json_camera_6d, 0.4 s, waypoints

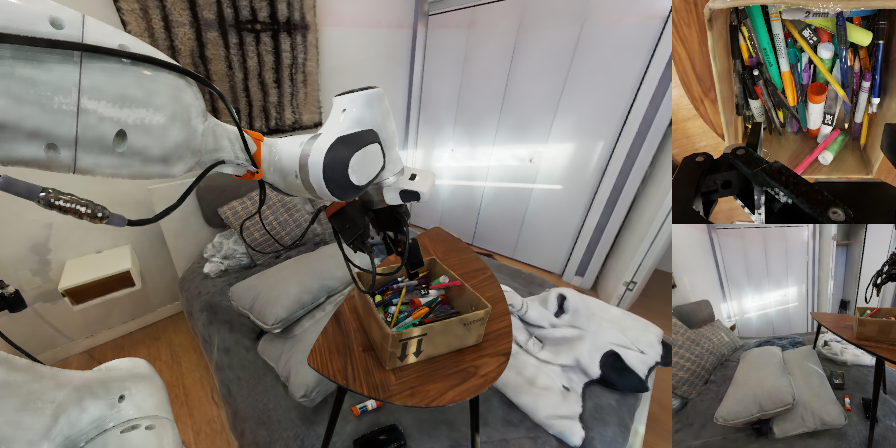R 136 87 558, 31 81 50, -29 -42 86, 82. Camera 519, -2 -89 -45
{"arm": {"position": [0.136, 0.087, 0.558], "rotation": [-0.907, 0.407, -0.104, -0.287, -0.419, 0.861], "gripper": 0.082}}

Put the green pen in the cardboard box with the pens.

{"arm": {"position": [0.131, 0.087, 0.560], "rotation": [-0.907, 0.395, -0.146, -0.319, -0.419, 0.850], "gripper": 0.082}}
